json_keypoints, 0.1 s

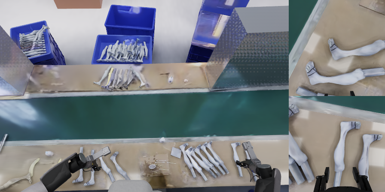R 250 -680 106, 35 -10 -93, 11 -98 15, 51. L 262 264 85, 11 -17 -98, -89 -47 -2, 50. Camera 78 -29 1309, 49 -2 -87, -3 -100 1
{"right": {"points": [208.6, -667.9, 217.7, 246.4, -645.2, 100.5, 254.1, -715.4, 111.1]}, "left": {"points": [248.1, 284.7, 202.8, 230.7, 247.6, 84.7, 292.3, 280.0, 86.0]}}

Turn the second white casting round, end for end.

{"right": {"points": [207.6, -667.9, 216.6, 244.6, -645.0, 99.3, 252.2, -715.0, 109.6]}, "left": {"points": [259.6, 275.8, 201.3, 220.8, 267.2, 82.6, 290.1, 251.7, 82.4]}}
